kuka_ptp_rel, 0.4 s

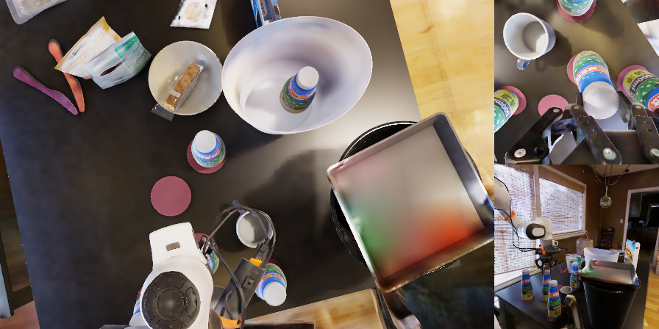R joints -11 -15 18 -152 6 137 -57, 400 44 204, 0 -2 -100, -87 50 -1, 41. Camera 519 -25 1153, 8 -3 -100, -2 -100 3

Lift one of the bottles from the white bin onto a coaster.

PTP_REL {A1 -0.23, A2 0.09, A3 0.27, A4 0.07, A5 0.12, A6 0.12, A7 -0.01}
GRIP(1.5)
